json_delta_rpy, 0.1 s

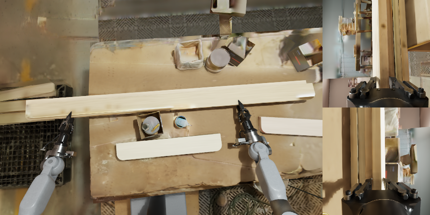R 667 -540 72, 96 12 -25, 25 1 97, 24. L 669 449 70, 95 -20 -24, -25 0 -97, 25. Camera 522 -72 1088, 14 -1 -99, -7 -100 0

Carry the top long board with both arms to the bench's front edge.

{"right": {"position": {"x": 0.8, "y": 0.1, "z": 11.9}, "rotation": {"roll": 0.0, "pitch": -1.3, "yaw": 0.0}, "grip": 0.00}, "left": {"position": {"x": 1.1, "y": 0.5, "z": 11.8}, "rotation": {"roll": -0.1, "pitch": -1.5, "yaw": 0.0}, "grip": 0.00}}
